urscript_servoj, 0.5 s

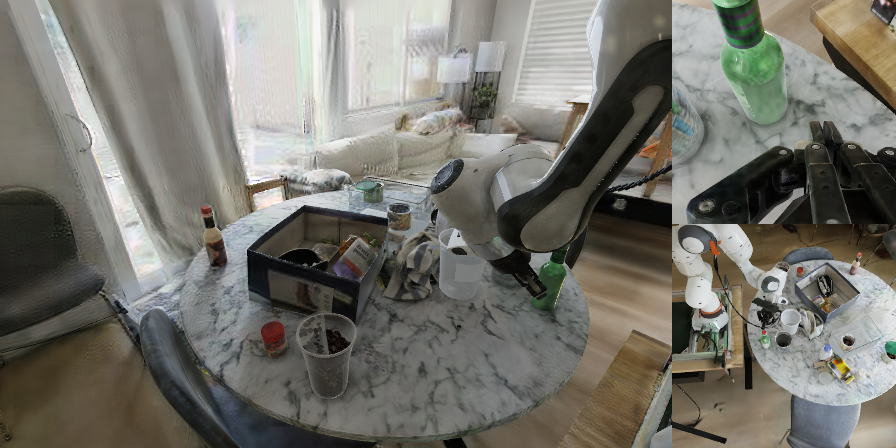R joints -4 2 3 -155 -44 125 -19, 286 -123 80, -35 -57 -75, -82 57 -6, 7. Camera 117 507 506, 71 -54 -45, -61 -79 -3
servoj([-0.0661, 0.0270, 0.0494, -2.7108, -0.7607, 2.1736, -0.3374])
rq_move(234)

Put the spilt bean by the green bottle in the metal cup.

servoj([-0.1551, -0.2316, -0.2399, -2.6434, -0.3824, 2.3497, -0.9968])
rq_move(255)
